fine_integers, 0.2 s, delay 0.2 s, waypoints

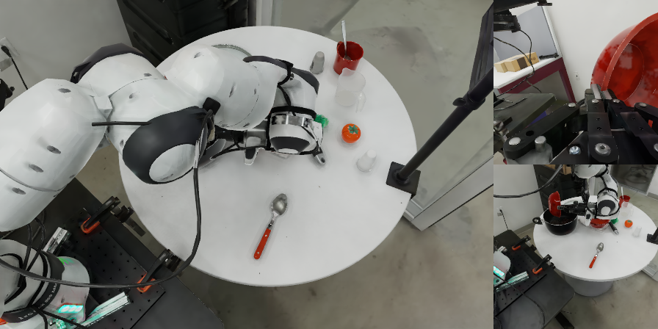R 458 74 199, -56 83 3, 79 54 -30, 3. Camera 189 -379 956, 34 30 -89, 65 -76 0
45837,7380,19937,-9371,-12551,-5376,324

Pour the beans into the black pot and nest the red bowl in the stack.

45899,7154,20933,-9342,-12416,-5292,0
